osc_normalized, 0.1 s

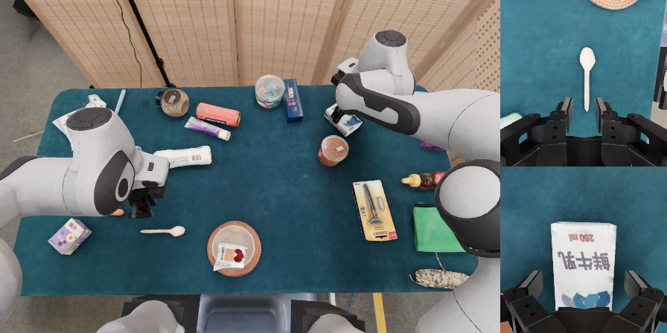R 694 -307 49, 0 0 -100, 65 -76 0, 85. L 309 261 157, -24 0 -97, -97 -7 24, 25. Camera 173 -16 854, 36 3 -93, 7 -100 -1

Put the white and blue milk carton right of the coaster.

[0.002, 0.005, -0.016, 0.000, 0.000, 0.000, -1.00, 0.000, 0.000, 0.000, 0.000, 0.000, 0.000, 0.41]
